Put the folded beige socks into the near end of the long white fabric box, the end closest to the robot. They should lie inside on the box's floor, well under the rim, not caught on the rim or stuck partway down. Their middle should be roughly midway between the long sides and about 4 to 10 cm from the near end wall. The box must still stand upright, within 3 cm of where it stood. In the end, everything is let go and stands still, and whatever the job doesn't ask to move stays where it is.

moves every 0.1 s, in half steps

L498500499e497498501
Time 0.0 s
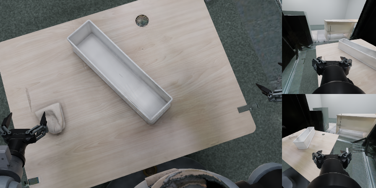C577 R597772331445558560574500567102e633720196 L413772300498558582600500502101e420722148

L494500500498498499500e490490503
L487502500496498499500e479480505
L482502498494496498500e469468508
L473504497492494497500e462460510
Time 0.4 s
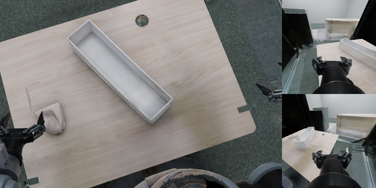C577 R597772331445558560574500567102e633720196 L410772299498560580600498504101e415717150

L472502501492494497500e456452516
L468504501491492497500e450444522
L468506501487490495500e444438531
L468506506487490495500e443434539
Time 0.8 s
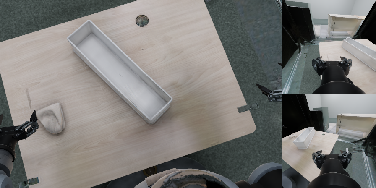C577 R597772331445558560574500567102e633720196 L405773300495566575599495511101e405706155

L471508509485490495500e442430549
L476512508482490496500e443430558
L481512510480490495500e446430568
L490516511479488494500e450432575
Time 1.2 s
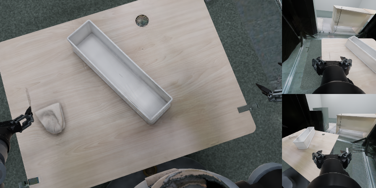C577 R597772331445558560574500567102e633720196 L401775302493576565598492520101e394692167

L495518513478488496500e455436584
L507522511476490496500e461440590
L516526508474490495500e466446594
L524526509476490496500e474452597
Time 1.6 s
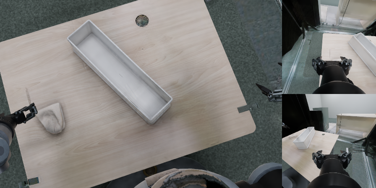C577 R597772331445558560574500567102e633720196 L403780303492586550595492530101e386680186

L532530501473492497500e480458597
L538532495472494496500e486466597
L544528495473494497500e492472593
L546526491475494498500e498478589
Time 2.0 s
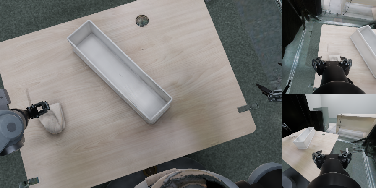C577 R597772331445558560574500567102e633720196 L412786302492595531593496536101e384673205

L547524487477496498500e501484579
L543520486479498499500e505488570
L541516485482498498500e506492560
L534512487484498498500e506496549
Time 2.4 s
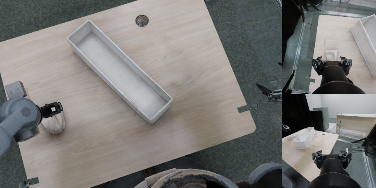C577 R597772331445558560574500567102e633720196 L421790298493598517592500539101e384671218

L525510490488498498500e506498536
L514506497e503498520
L503504499e501500509
L499502496
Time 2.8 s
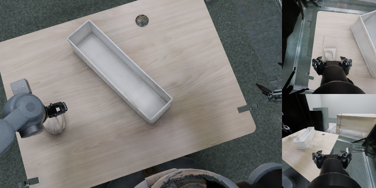C577 R597772331445558560574500567102e633720196 L424791298494599513592500539101e385670223

hold
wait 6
L497528501
L493550502499498502500
L492554499497496501500
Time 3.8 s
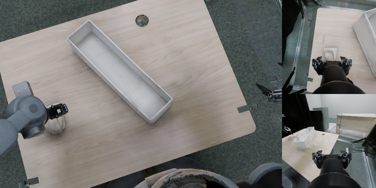C577 R597772331445558560574500567102e633720196 L423797297494599513592501540101e385672225

L495542502
L497534501
L498528499
L499522502
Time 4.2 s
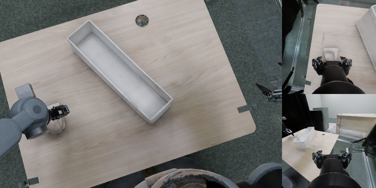C577 R597772331445558560574500567102e633720196 L423804298494599512591501541101e386674228

L499518502
L500516500
L500516500
L500516500
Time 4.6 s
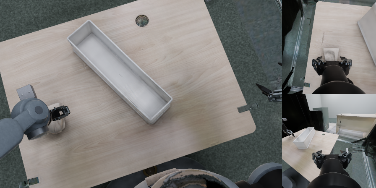C577 R597772331445558560574500567102e633720196 L423807298494599512591501541101e386676230

L499514502
L499510502500500500460
L499506502500500500460e499512497
L500504500500502500460e498510495
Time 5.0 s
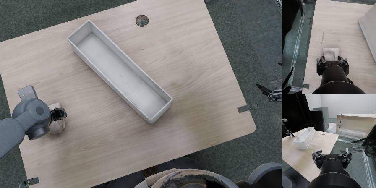C577 R597772331445558560574500567102e633720196 L423808298494599512591501541071e386677230

L499500502502500501460
L500502500500500500460
L500502500500500500460
L504478501500502500460
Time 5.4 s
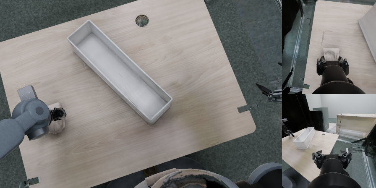C577 R597772331445558560574500567102e633720196 L422808297493599512591501541070e386677230

L508454501
L528426510502512501490
L544414514502524501490
L557412518503530499490
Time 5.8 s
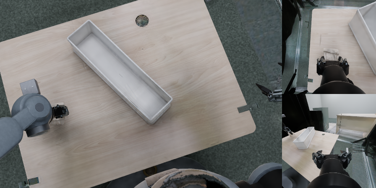C577 R597772331445558560574500567102e633720196 L428794299494599513595502531070e386671228

L562418518501528498490
L568422518500528500490
L571424521502528501490
L566434517503526499490
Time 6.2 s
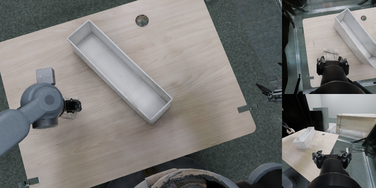C577 R597772331445558560574500567102e633720196 L441779301497599513599501512070e388665231

L558444516503524499490
L533468510502514501490e516466521
L511488506e510476512
hold
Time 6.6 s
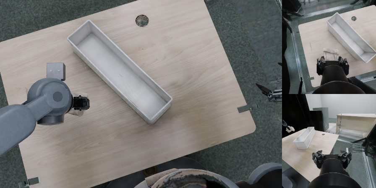C577 R597772331445558560574500567102e633720196 L447773303499599514600501503070e390659235

hold
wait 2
L527490508500512500490
L553482513500524500490
L568478518502530501490
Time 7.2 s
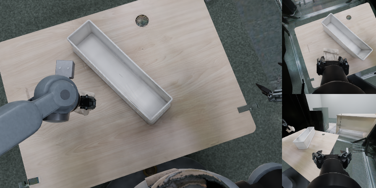C577 R597772331445558560574500567102e633720196 L454771304500599514600501493070e393657239

L570480519502532501490e538460554
L557486514500526500490e539458546
L550490514499524502490
L559494515500528500490
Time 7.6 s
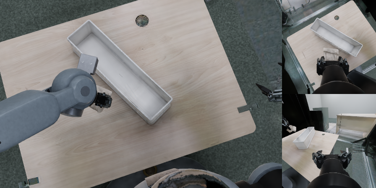C577 R597772331445558560574500567102e633720196 L466769307503599514596501473069e400651249

L556492516501524498490
L554496515500524500490e551458546
L563496518500530500490e568448554
L550496516501524503490
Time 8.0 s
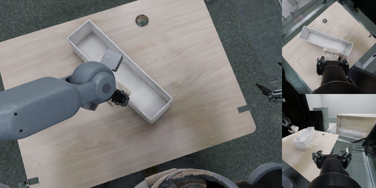C577 R597772331445558560574500567102e633720196 L479768310506599513589500455069e410645259

L548504513501522503490
L564504517500530500490e560480547
L559504515500526500490e564468540
L546512519501524503490
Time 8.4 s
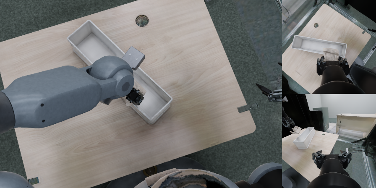C577 R597772331445558560574500567102e633720196 L490769312508599512580501439069e421641267

L556522516500528500490
L553518513500524500490e559490536
L540530512500512500490e560492534
L529550513502506501490
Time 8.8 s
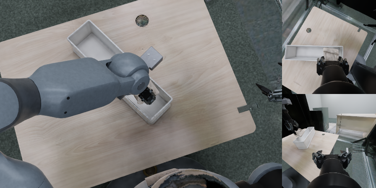C577 R597772331445558560574500567102e633720196 L500775315510599511571501429069e431642274

L515564505
L504564501
L497564501e518536528
L500564500e517538525
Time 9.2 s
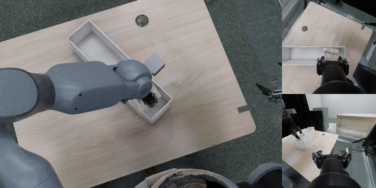C577 R597772331445558560574500567102e633720196 L501788315510599511570501429069e435649281

L498536499
L497532501
L501536504
L498542499
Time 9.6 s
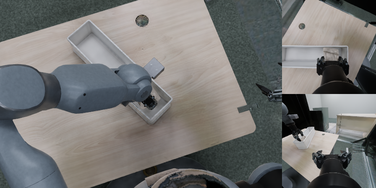C577 R597772331445558560574500567102e633720196 L501795315510599511570501429069e436655283

L499522502
L497518501e490526505
L499520502e490530505
L501520498
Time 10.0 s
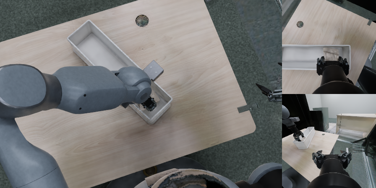C577 R597772331445558560574500567102e633720196 L501799315509599511570501429069e435660285

L501514503
L501516503
L499516502
L500518500
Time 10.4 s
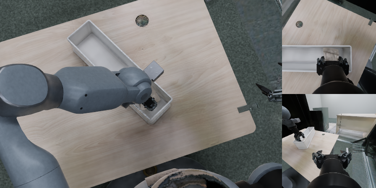C577 R597772331445558560574500567102e633720196 L502801316510599511570501429069e435662285

L496516499e491524501
L493514495e491520501
L492510493
L494508494
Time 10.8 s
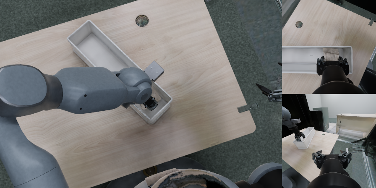C577 R597772331445558560574500567102e633720196 L502802316510599512570501429069e434664285

L494508494
L494508494
L494508494
L494508494
L494508494
L494508494497500501517
L494508494497500501517
L494506494497500501515
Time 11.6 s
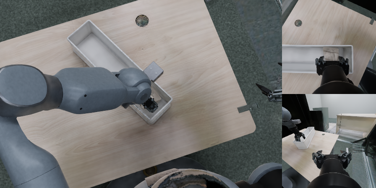C577 R597772331445558560574500567102e633720196 L501803315510599511570501429083e434664286

L498500499500500500505
hold
hold
hold
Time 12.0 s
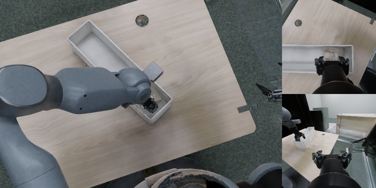C577 R597772331445558560574500567102e633720196 L501803315510599511570501429085e434663285

L500478500
L500456500
L503420503
L504400501
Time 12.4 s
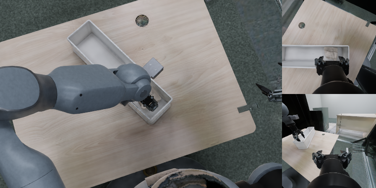C577 R597772331445558560574500567102e633720196 L501792315509599510570501429085e432656282

L503390499
L498392493
L489408483e502410452
L483424477e507414450
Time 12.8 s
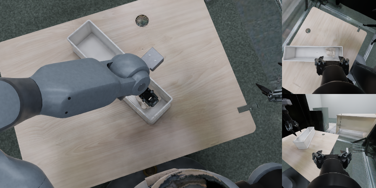C577 R597772331445558560574500567102e633720196 L499772314510599511570501429085e431641274

L483462481
L493490491
L498502495
hold
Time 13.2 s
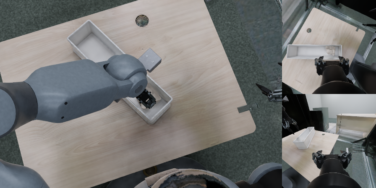C577 R597772331445558560574500567102e633720196 L498769312510599511570501429085e431636270

hold
hold
hold
hold
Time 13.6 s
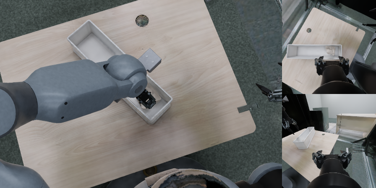C577 R597772331445558560574500567102e633720196 L498769312510599511570501429085e431636270

hold
hold
hold
hold
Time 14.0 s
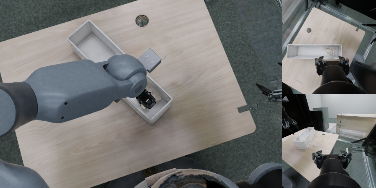C577 R597772331445558560574500567102e633720196 L498769312510599511570501429085e431636270

hold
hold
hold
hold
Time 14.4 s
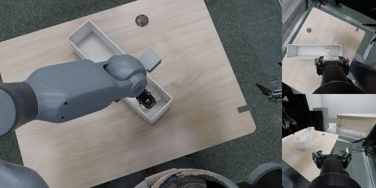C577 R597772331445558560574500567102e633720196 L498769312510599511570501429085e431636270

done
